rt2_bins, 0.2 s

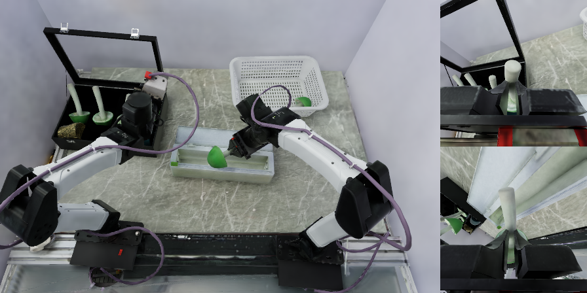R 246 -50 164, 29 26 -92, -72 -58 -39, 8. L 374 219 228, 98 7 -21, 0 -95 -31, 11. Camera -191 -28 939, 50 2 -87, 8 -100 2

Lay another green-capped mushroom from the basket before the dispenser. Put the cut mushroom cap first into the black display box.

0 113 131 125 129 128 125 244 133 140 124 116 114 136 255
